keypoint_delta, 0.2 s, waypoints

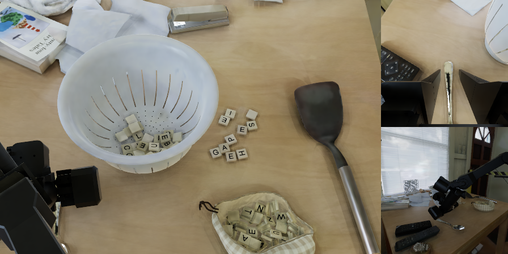R -243 705 321, -7 82 57, 99 -2 15, 36. Camera 742, 0 85 53, 100 0 0

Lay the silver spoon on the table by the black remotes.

R502461477498495509498495509
